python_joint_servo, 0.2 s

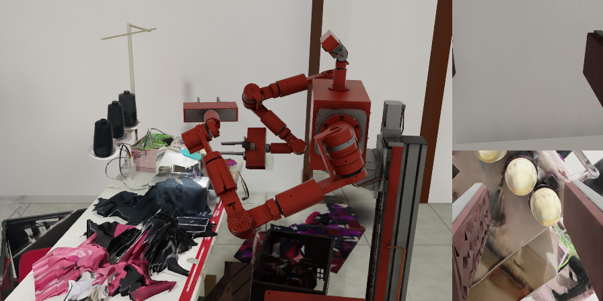R joints -15 108 -57 -117 14 136 104, 415 -273 184, 100 -3 -6, 3 -64 77, 33. L joints 24 75 -55 -90 86 -49 26, 420 49 464, 22 -98 0, 98 22 0, 58. Camera 124 1705 904, 13 -93 -34, -99 -14 0
right.servo_j([-0.257, 1.879, -1.003, -2.039, 0.248, 2.374, 1.812])
right.gripper.move(0.033)
left.servo_j([0.417, 1.313, -0.953, -1.570, 1.495, -0.861, 0.453])
left.gripper.move(0.058)

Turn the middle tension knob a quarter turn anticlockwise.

right.servo_j([-0.243, 1.867, -1.010, -2.011, 0.236, 2.328, 1.825])
right.gripper.move(0.032)
left.servo_j([0.421, 1.318, -0.947, -1.569, 1.498, -0.860, 0.456])
left.gripper.move(0.057)
